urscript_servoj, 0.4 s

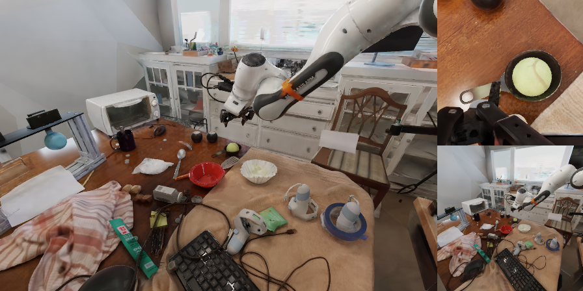R joints -20 51 4 -80 -43 154 -117, 791 -257 186, 37 -37 -85, -72 -69 -1, 77. Camera 433 452 555, 45 -73 -52, -85 -52 -1
servoj([-0.3446, 0.8896, 0.0686, -1.3932, -0.7471, 2.6826, -2.0380])
rq_move(34)

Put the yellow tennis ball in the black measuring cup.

servoj([-0.3316, 0.7863, 0.0593, -1.5192, -0.7592, 2.6854, -2.0124])
